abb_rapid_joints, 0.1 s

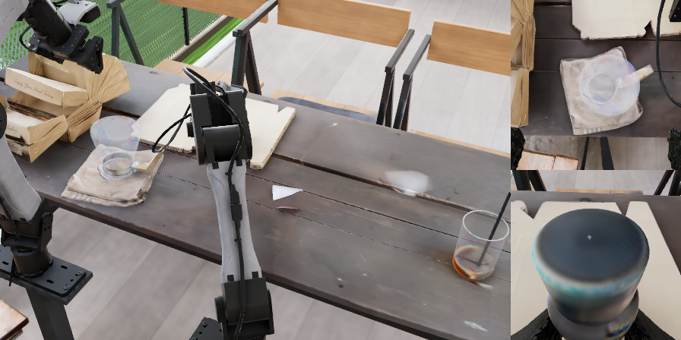R joints 36 140 99 8 32 18, 563 67 57, 88 -1 -47, -1 -100 2, 40. L joints 13 78 100 -84 6 11, 280 278 313, 48 1 -88, -1 -100 -1, 94. Camera -534 -495 877, 71 33 -62, 43 -90 0
T_ROB_R: MoveAbsJ [35.8,140.1,99.4,7.6,31.6,17.9], vmax, fine, tool0;
T_ROB_R: g_MoveTo 40.3;
T_ROB_L: MoveAbsJ [12.7,77.8,99.9,-83.8,5.9,11.5], vmax, fine, tool0;
T_ROB_L: g_MoveTo 94.0;

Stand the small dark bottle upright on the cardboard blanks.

T_ROB_R: MoveAbsJ [35.8,142.3,99.2,10.2,31.2,18.6], vmax, fine, tool0;
T_ROB_R: g_MoveTo 0.0;
